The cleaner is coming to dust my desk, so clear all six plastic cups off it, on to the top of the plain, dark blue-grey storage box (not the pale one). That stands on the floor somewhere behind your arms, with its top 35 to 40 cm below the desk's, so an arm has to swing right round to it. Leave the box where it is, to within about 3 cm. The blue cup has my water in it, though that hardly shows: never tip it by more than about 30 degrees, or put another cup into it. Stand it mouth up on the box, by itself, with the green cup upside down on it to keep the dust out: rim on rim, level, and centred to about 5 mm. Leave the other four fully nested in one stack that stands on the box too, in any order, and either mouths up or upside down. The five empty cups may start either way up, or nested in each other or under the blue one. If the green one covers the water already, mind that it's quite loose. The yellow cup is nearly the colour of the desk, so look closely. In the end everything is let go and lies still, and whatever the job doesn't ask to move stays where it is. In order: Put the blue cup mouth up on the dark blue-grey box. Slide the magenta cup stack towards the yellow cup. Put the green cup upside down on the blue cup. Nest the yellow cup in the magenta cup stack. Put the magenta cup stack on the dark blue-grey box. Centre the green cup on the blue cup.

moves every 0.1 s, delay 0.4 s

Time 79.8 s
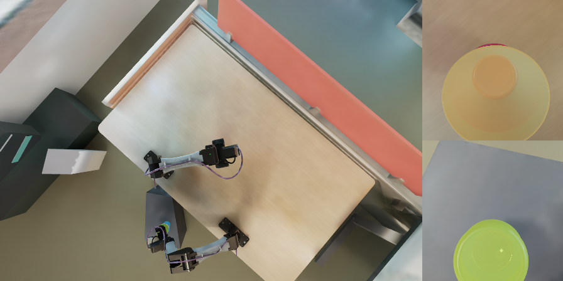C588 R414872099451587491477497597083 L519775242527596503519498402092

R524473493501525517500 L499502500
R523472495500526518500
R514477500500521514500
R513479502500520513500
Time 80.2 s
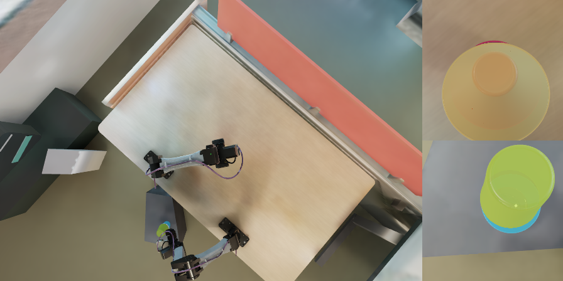C588 R430870094450586498487495599083 L518775242525597503519498402092

R511480504501519512500
R515481505501518511500
R515484503502515509500
R513486504502514508500
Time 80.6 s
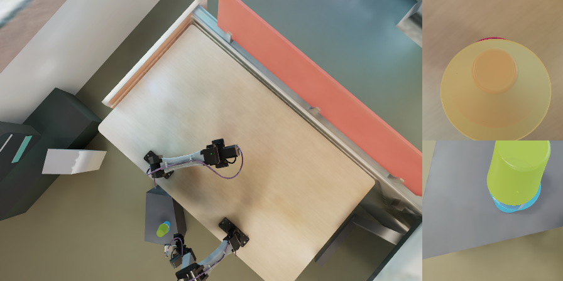C588 R440866088441580507503494600083 L518775242524597503519498402092

R510487507502513507500
R511488509502512506500
R511489509503510505500
R512489509503510505500
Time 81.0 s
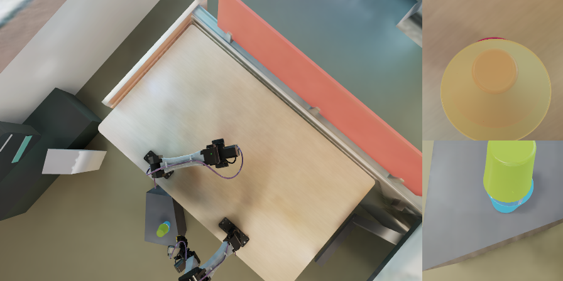C588 R444863086436576514516495599083 L518775242524597503518498402092

R512490508503509504500
R512491508504509504500
R509492510504507503500
R508494512505506501500
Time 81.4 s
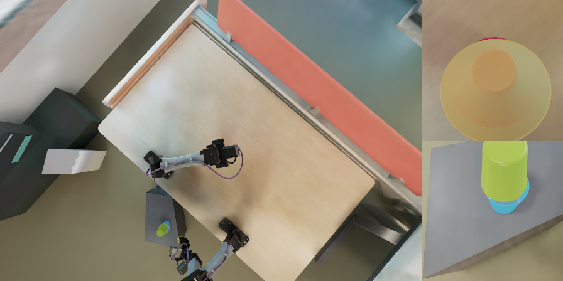C588 R447862085434573518523497597083 L518775242524597503518498402092

R507495514505505500500
R507495513505505500500
R507495513505504500500
R507495513506504500500
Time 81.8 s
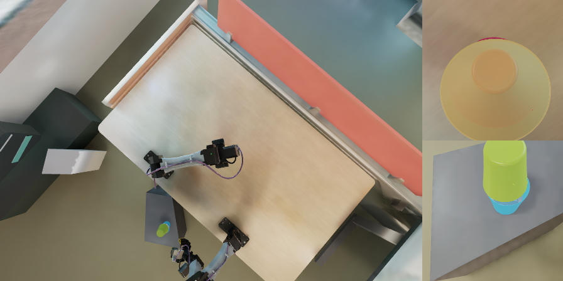C588 R448861084432571519527499596083 L518775242524597503518498402092

R506496511505503499500
R505499507504502499500
R504501504
R503502502
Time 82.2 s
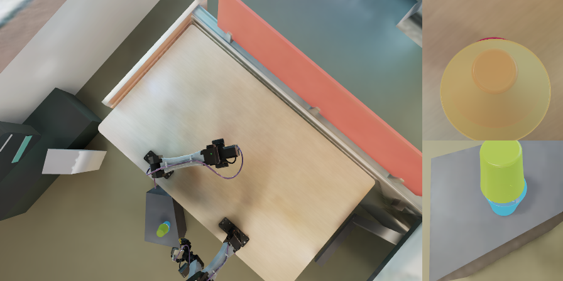C588 R449860085432570521529499596083 L518775242524597503518498402092

R502501501
hold
hold
hold
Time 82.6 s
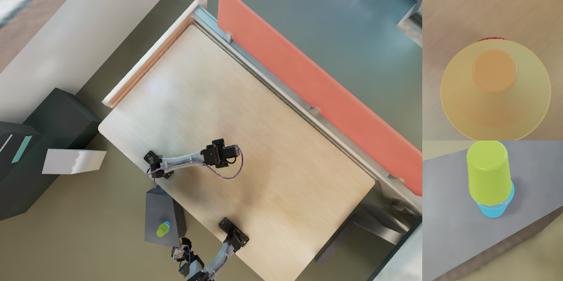C588 R450859087432569525531495595083 L518775242524597503518498402092

hold
L503509500499499503500
L507518500498499507500
L508529501497499511500
